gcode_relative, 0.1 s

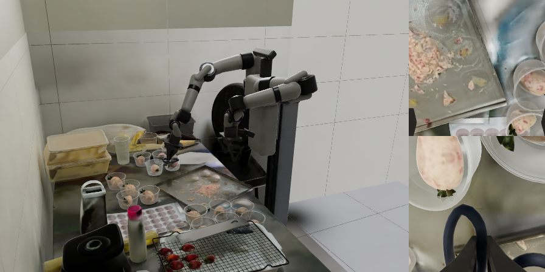R 496 -62 101, 34 -2 -94, -93 14 -34, 7. L 310 289 233, 1 0 -100, 0 100 0, 89. Camera 941 1622 858, -34 -88 -34, -93 36 0

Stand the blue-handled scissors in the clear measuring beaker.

T1 G91 G1 X0.0 Y0.0 Z0.0 A0.0 B0.0 C0.0 S0.0
